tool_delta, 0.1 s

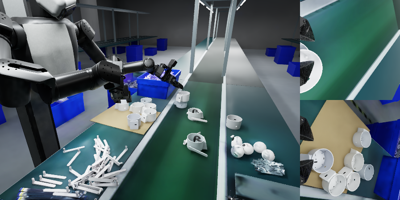R -144 389 907, -1 66 75, 100 -4 4, 33. L 235 465 1353, 67 63 39, 54 -5 -84, 34. Camera 607, 0 39 92, 100 1 0

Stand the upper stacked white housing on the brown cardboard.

R500500500500500500501 L491501509500500500499
